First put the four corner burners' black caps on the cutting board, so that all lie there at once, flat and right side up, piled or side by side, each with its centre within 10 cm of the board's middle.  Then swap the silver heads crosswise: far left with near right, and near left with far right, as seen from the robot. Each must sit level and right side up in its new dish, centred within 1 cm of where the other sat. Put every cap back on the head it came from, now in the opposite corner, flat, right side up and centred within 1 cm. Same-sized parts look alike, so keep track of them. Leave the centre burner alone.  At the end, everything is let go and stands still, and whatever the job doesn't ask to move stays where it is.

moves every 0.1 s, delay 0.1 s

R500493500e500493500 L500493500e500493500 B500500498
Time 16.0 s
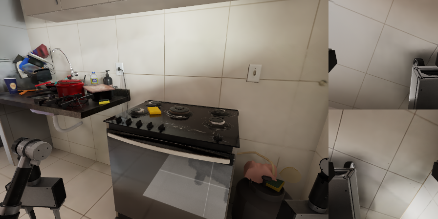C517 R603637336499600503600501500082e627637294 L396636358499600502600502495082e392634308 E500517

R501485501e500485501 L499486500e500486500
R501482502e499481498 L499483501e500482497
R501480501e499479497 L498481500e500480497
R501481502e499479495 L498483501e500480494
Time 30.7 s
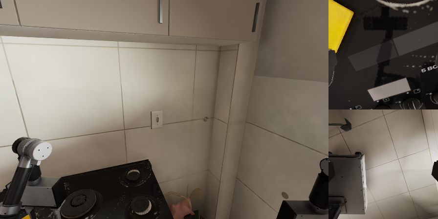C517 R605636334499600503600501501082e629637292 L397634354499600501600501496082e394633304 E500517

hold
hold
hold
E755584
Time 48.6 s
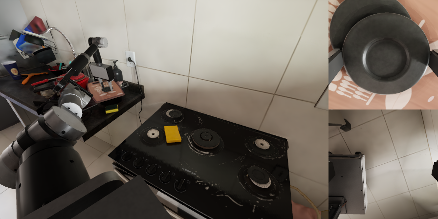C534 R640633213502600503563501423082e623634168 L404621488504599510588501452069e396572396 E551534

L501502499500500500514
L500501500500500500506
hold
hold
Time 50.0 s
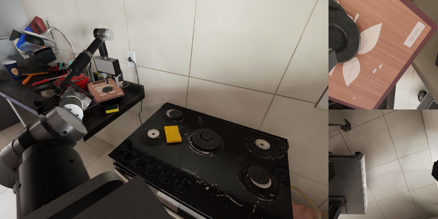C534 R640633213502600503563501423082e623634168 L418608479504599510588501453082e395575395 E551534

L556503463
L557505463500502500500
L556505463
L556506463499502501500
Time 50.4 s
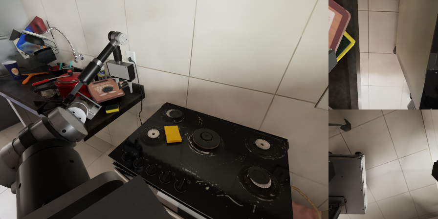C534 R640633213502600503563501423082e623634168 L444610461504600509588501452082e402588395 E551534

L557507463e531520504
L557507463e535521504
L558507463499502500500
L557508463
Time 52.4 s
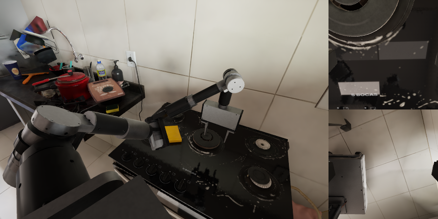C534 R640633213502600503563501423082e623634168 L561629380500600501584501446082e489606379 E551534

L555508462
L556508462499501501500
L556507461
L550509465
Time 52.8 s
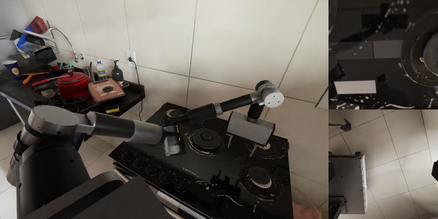C534 R640633213502600503563501423082e623634168 L584634364499600500584501445082e506600367 E551534

L544510468
L530514478
L519515485
L508515494
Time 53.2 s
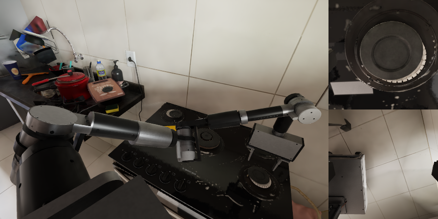C534 R640633213502600503563501422082e623634168 L601639353499600500584500445082e517594356 E551534

L502513499e498500504
L500507500e497498505
L499501502
hold
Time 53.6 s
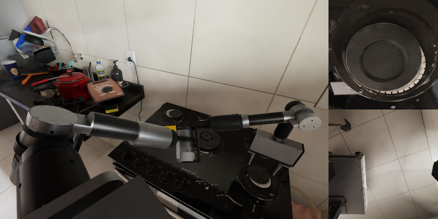C534 R640633213502600503563501423082e623634168 L602644352499600499583501445082e517594356 E551534

hold
L500505503
L501512505
L500512504
L499510501
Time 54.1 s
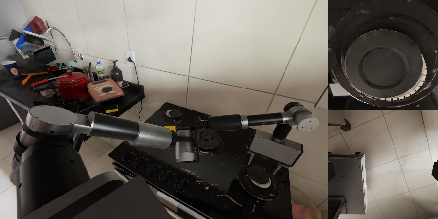C534 R640633213502600503563501423082e623634168 L602646353500600500583500445082e517595356 E551534

L500508500
L500507500
L500504500500500500482e498497505
L500502500500500500482e498495506
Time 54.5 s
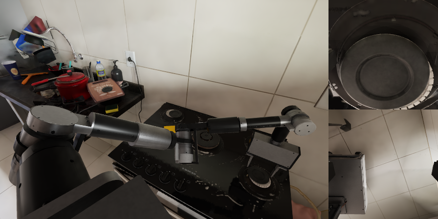C534 R640633213502600503563501423082e623634168 L602650353499600500583500445078e516596356 E551534

L499500501500500500490
L499499500500501500491
L500499501500500500491
hold
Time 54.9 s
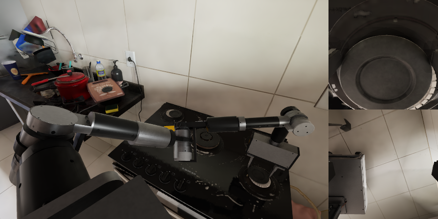C534 R640633213502600503563501423082e623634168 L602650353499600500583500445074e516595358 E551534

hold
L500496500
L500491500
L498482501
L497473502
L485471512500502500490
L472473520500504500490
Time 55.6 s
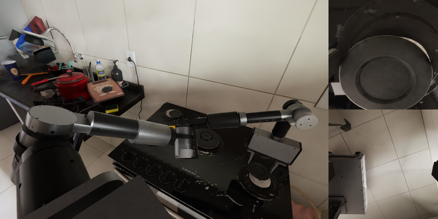C534 R640633213502600503563501422082e623634168 L600642354499600500583501444074e515593360 E551534

L458480531501506500490
L449485536501507499490
L445489539500507500490
L445490539500508500490
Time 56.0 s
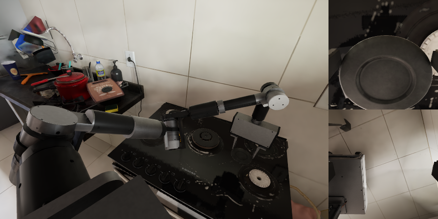C534 R640633213502600503563501423082e623634168 L582634367499600501577501436074e502596373 E551534

L444489540500510500490
L444489540501511500490
L444489539501511500490
L444490539500511500490
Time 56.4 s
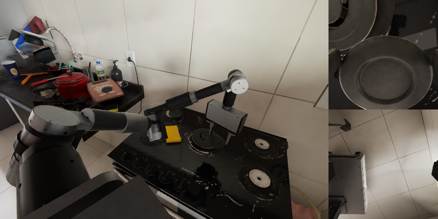C534 R640633213502600503563501423082e623634168 L559629383499600501566501425074e483599387 E551534

L444489539500512500490
L443489540501513500490
L444489539501513500490
L444488539501513501490
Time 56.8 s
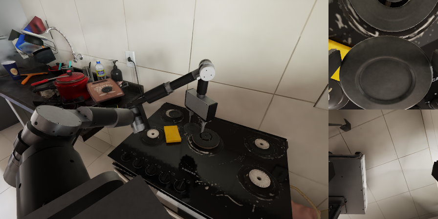C534 R640633213502600503563501423082e623634168 L535625399500600501549501413074e461597396 E551534

L443488539501514500490
L443488539501514500490
L443489539501514501490
L443489539501514500490
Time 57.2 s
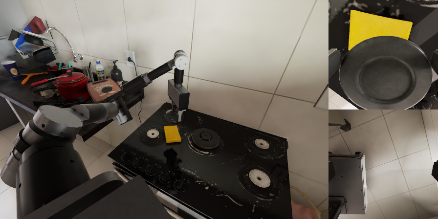C534 R640633213502600503563501423082e623634168 L512620415499600502528502404074e438591402 E551534

L442488539500514500490
L442488539500514501490
L443488539501513501490
L442489538501513500490
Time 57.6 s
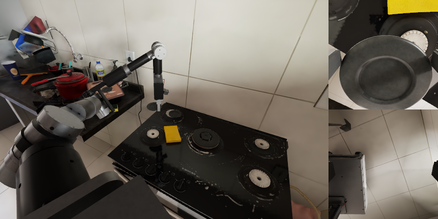C534 R640633213502600503563501423082e623634168 L489615431500600503504503400074e417583402 E551534

L442489538501513500490
L442490538501512501490
L442491537500512501490
L443491537500512500490
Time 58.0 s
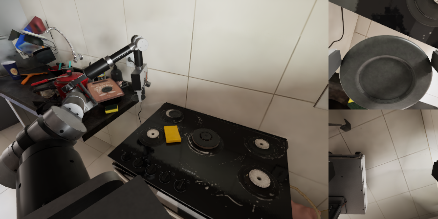C534 R640633213502600503563501423082e623634168 L465611447501600503483504402074e400574398 E551534

L443492538501510500490
L442493538501510501490
L442494537500509501490
L443495537500508500490
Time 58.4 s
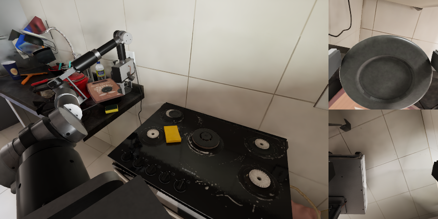C534 R640633213502600503563501423082e623634168 L441609463501600503465504406074e392567395 E551534

L444497537500507500490
L444499537500506500490
L453504532500505499490
L462508526500504499490
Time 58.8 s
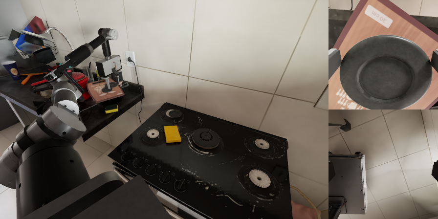C534 R640633213502600503563501423082e623634168 L417609479501600504455503411074e393561396 E551534

L478517516
L491522508
L496520502
L498514500
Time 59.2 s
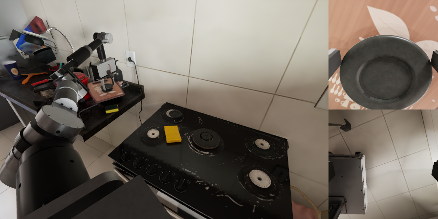C534 R640633213502600503563501423082e623634168 L409616485502600504453504412074e396561398 E551534

L499510500
L499508500
L500504500500500500514
L500501499500500500509
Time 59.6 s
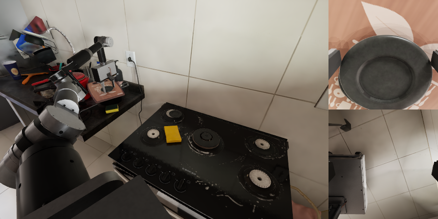C534 R640633213502600503563501423082e623634168 L409620486501600504452504412076e395563397 E551534

hold
hold
hold
hold
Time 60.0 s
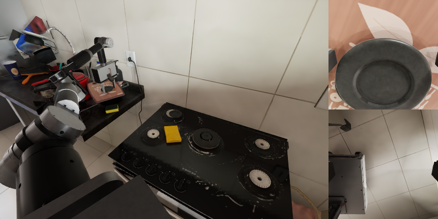C534 R640633213502600503563501423082e623634168 L409621485501600503452504412082e395563397 E551534

L500494500
L500488501
L504479500501499500500
L508473499501497499500
L521475495500492499500
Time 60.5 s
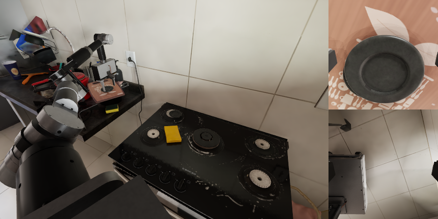C534 R640633213502600503563501423082e623634168 L410615485502600504454504411082e396562398 E551534

L536480491500487499500
L550489487500480499500
L559495485500474499500
L560501484500470499500
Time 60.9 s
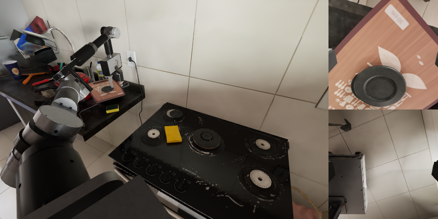C534 R640633213502600503563501423082e623634168 L426607481501600504479504402082e399563399 E551534

L559503485501467499500
L555506486501467499500
L552508486500467498500
L550510486500467498500
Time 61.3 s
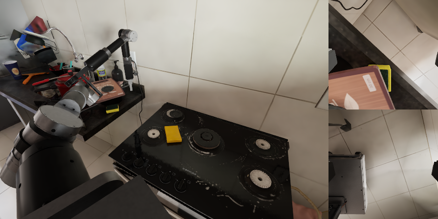C534 R640633213502600503563501423082e623634168 L449609474500600505530505405082e407570401 E551534

L549512487500467498500
L548514487500466498500
L547515487500467499500
L548517487500467499500
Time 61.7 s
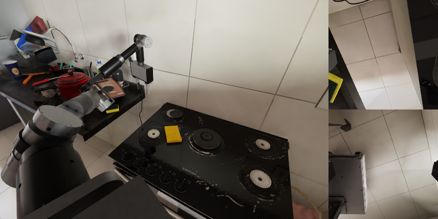C534 R640633213502600503563501423082e623634168 L469615469500600505574504433082e419579403 E551534

L549518487500467498500
L551520486500466498500
L552522485499466498500
L556524484499469498500
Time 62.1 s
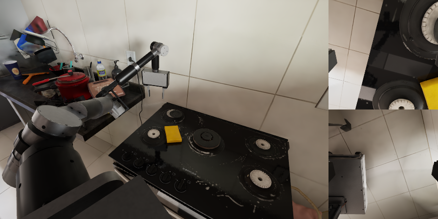C534 R640633213502600503563501423082e623634168 L490623463499600505598502480082e435588403 E551534

L559525483500470499500
L555526484500476499500
L550526485500482499500
L533526489499490500500
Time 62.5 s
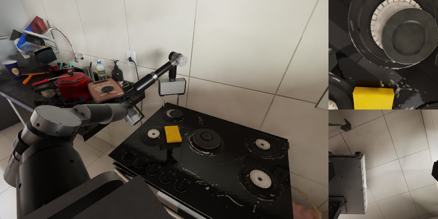C534 R640633213502600503563501423082e623634168 L512634457498600505598501522082e452595399 E551534

L521524493499496500500
L508518498
L502514498
L500507499
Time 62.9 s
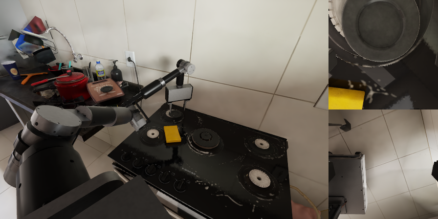C534 R640633213502600503563501423082e623634168 L520642454498600504596501528082e459598397 E551534

L500502500
hold
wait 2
L498506499
L496513498
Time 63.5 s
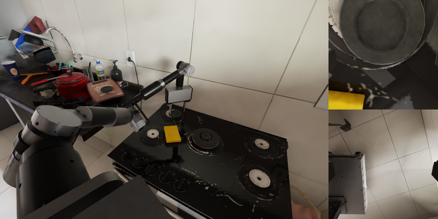C534 R640633213502600503563501423082e623634168 L520644454498600504596501528082e458599396 E551534

L496514498
L498512499
L499509500
L500507500
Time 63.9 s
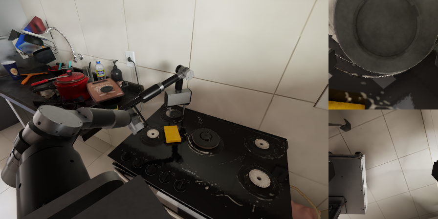C534 R640633213502600503563501423082e623634168 L519648454498600504596501528082e457601396 E551534

L500504500500500500482
L500502500500500500482
L500501500500500500489
L500500500500500500489
